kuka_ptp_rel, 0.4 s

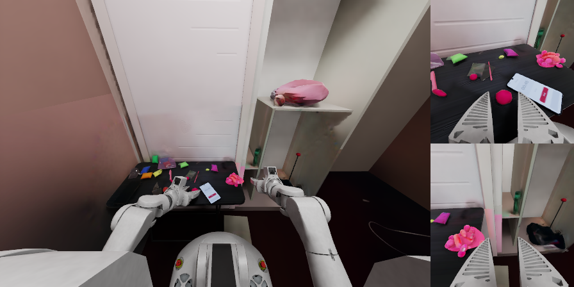R joints -86 1 -2 -135 0 -64 -2, 411 -217 78, 82 0 -58, 0 -100 0, 59. L joints 92 14 1 -133 -4 57 -15, 364 162 36, 74 -27 -62, -34 -94 0, 61. Base. Camera -123 28 633, 87 1 -50, 1 -100 0

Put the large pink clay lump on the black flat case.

R: GRIP(59.6)
L: PTP_REL {A1 -0.79, A2 -0.14, A3 0.56, A4 1.78, A5 0.00, A6 -1.01, A7 0.16}
L: GRIP(62.5)
